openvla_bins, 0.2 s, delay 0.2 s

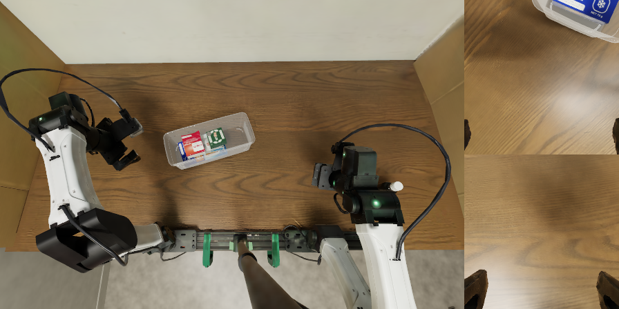R 292 48 669, 9 -20 98, 99 8 -8, 74. L -322 -22 681, 17 11 98, 65 73 -20, 94. Camera 838, -1 -32 -95

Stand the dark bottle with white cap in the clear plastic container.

150 134 125 127 128 132 200 128 128 128 128 128 128 255
